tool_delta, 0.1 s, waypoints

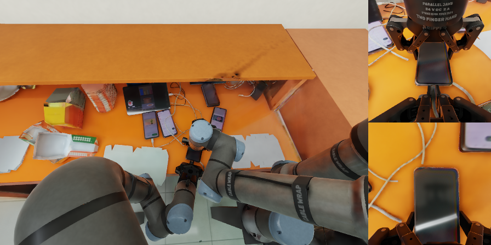R 84 752 272, 5 98 17, 97 0 -26, 78. L 59 743 181, 18 67 72, 97 0 -25, 10. Camera 759, 3 87 49, 100 -3 0

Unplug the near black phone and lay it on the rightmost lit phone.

R502500489501500500485 L509500492500500500490
